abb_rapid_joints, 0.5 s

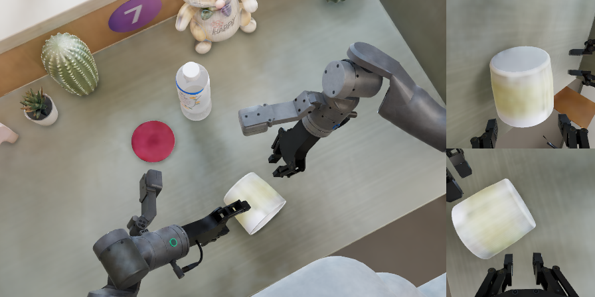R joints 16 48 -35 -103 0 45 73, 299 -143 94, -13 51 -85, 93 -23 -28, 24. L joints 3 26 29 -110 -129 47 57, 247 -25 96, -1 -76 -65, 20 -64 74, 72. Camera 146 47 1149, 21 -11 -97, -45 -89 0
T_ROB_R: MoveAbsJ [15.7,48.0,-35.3,-103.1,0.0,45.4,73.4], vmax, fine, tool0;
T_ROB_R: g_MoveTo 23.6;
T_ROB_L: MoveAbsJ [2.9,25.9,28.6,-109.8,-129.4,47.2,56.8], vmax, fine, tool0;
T_ROB_L: g_MoveTo 71.9;

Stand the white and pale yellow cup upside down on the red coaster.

T_ROB_R: MoveAbsJ [21.0,48.1,-43.8,-95.0,7.2,50.2,71.6], vmax, fine, tool0;
T_ROB_R: g_MoveTo 24.1;
T_ROB_L: MoveAbsJ [1.9,26.2,29.5,-108.6,-132.8,46.7,58.0], vmax, fine, tool0;
T_ROB_L: g_MoveTo 72.3;
